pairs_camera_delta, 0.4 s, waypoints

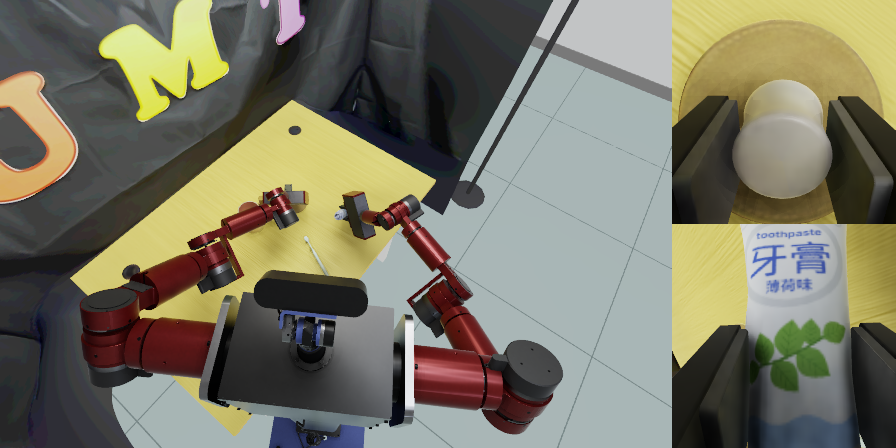R 34 -43 1302, -39 -12 91, 28 93 24, 32. L -170 -91 1417, 7 1 100, 100 -2 -7, 29. Camera 1209, 2 -52 -85

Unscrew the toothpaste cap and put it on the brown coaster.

R: position x=+2 y=+0 z=+1 rotation rx=+10.4 ry=+3.6 rz=-24.7 grip=-6 | L: position x=+2 y=+6 z=+3 rotation rx=-0.5 ry=+0.2 rz=-0.4 grip=-5
